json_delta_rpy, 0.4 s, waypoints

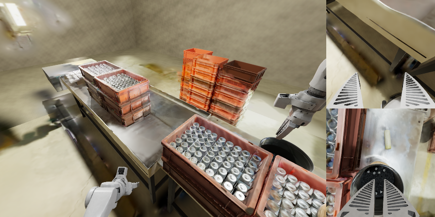R 502 -541 318, 6 1 -100, 80 -60 4, 21. L 441 242 -47, 50 2 -86, 0 -100 -3, 119. Base. Camera 57 27 799, 81 0 -58, 0 -100 0

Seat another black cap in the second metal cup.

{"right": {"position": {"x": -12.4, "y": -88.5, "z": -93.5}, "rotation": {"roll": -8.3, "pitch": -1.2, "yaw": -9.2}}, "left": {"position": {"x": 0.1, "y": 0.0, "z": 0.1}}}
